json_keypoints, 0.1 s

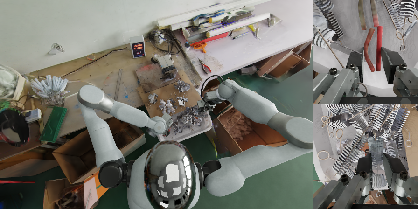R 400 -250 73, -6 25 -97, 98 21 -1, 17. L 256 -26 6, 9 -23 -97, -61 -78 13, 25. Camera 31 37 1090, 37 1 -93, 4 -100 1
{"right": {"points": [408.1, -279.8, 188.5, 382.2, -254.0, 72.7, 418.7, -246.2, 72.3]}, "left": {"points": [246.0, 2.4, 122.2, 242.6, -43.3, 9.0, 270.1, -8.0, 3.0]}}

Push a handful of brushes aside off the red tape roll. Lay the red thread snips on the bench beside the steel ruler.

{"right": {"points": [418.5, -279.4, 219.8, 402.2, -251.6, 103.8, 421.8, -247.5, 103.8]}, "left": {"points": [244.8, 16.5, 166.7, 251.7, -26.0, 54.3, 265.2, -11.5, 51.4]}}
